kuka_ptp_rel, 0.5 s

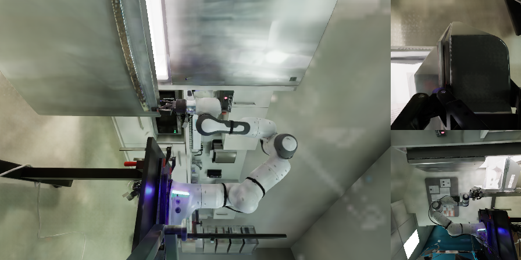R joints 12 36 1 -140 -19 175 -30, 431 132 -83, 1 0 -100, -88 48 -1, 64. Camera -10 835 131, 40 -92 0, 0 0 100

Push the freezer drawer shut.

PTP_REL {A1 3.60, A2 -0.93, A3 -1.28, A4 -3.89, A5 -0.80, A6 3.04, A7 3.50}
GRIP(24.2)
